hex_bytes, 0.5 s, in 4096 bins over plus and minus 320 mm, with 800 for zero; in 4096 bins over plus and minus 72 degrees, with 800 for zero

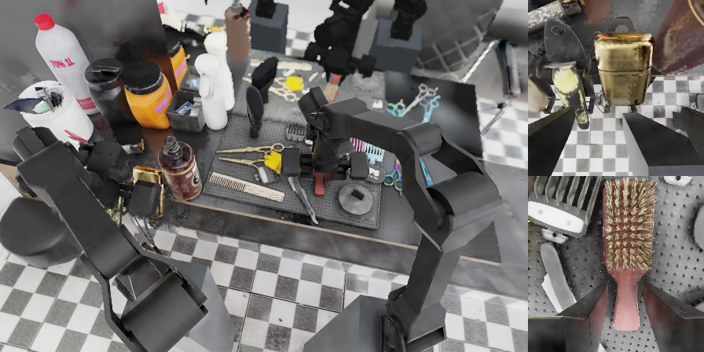R 137 681 413, 1 99 10, 100 0 -6, 29. L -269 602 326, 10 90 43, 98 -1 -22, 86. Camera 709, 1 85 52, 100 -1 0

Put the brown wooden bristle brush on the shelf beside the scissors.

80180780B7FF7FF7FFE50800800800800800800000
